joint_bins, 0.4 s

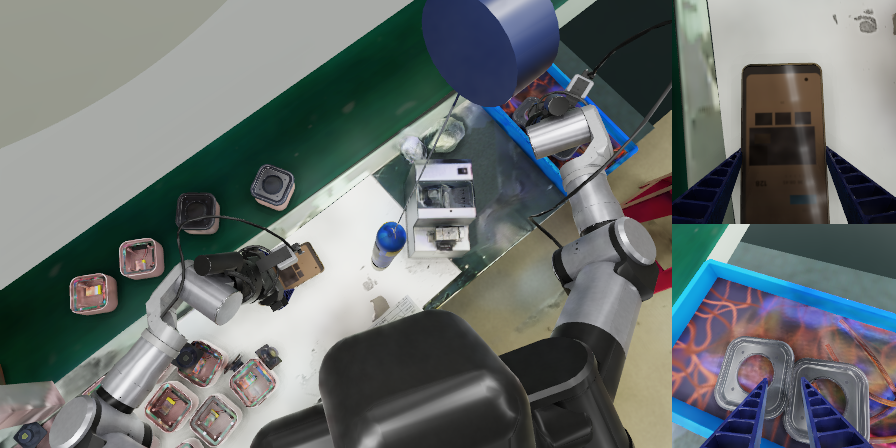R joints -39 -55 20 -46 -33 49 -41, 484 -639 83, 42 -50 -75, -77 -64 0, 35. L joints -37 50 -48 -103 65 58 120, 345 81 45, 11 -49 -86, -98 -20 -1, 80. Camera 138 25 1112, 25 -9 -96, -33 -95 0

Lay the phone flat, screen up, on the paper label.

135 115 123 100 123 147 133 89 155 107 113 74 62 149 77 98
